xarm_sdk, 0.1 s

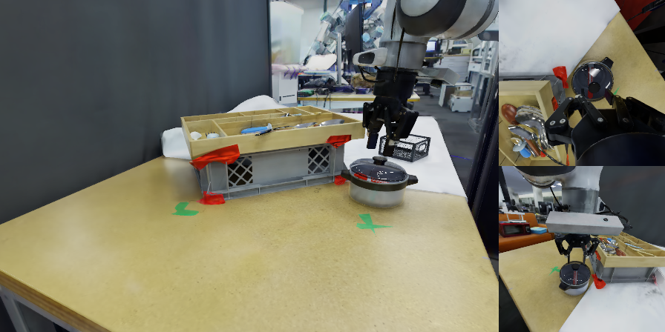R 500 -83 116, 6 9 -99, -82 58 0, 52. Camera 322 575 315, 61 -71 -35, -77 -64 -4
arm.set_servo_cartesian([500.4, -83.1, 115.9, -179.9, 6.2, -125.4])
arm.set_gripper_position(499)

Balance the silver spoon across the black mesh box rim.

arm.set_servo_cartesian([523.4, -76.6, 184.2, -179.8, 4.7, -117.6])
arm.set_gripper_position(426)
